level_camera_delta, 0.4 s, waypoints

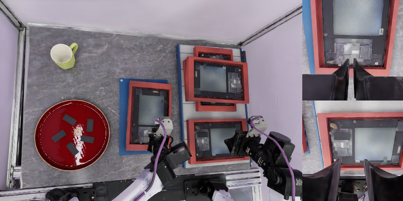R 499 676 -62, -2 87 49, 100 1 2, 39. L 195 782 -43, 1 79 62, 100 -1 0, 4. Camera 900, 23 96 13, 97 -23 0

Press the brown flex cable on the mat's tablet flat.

R499500500500500500501 L450495465497498502499
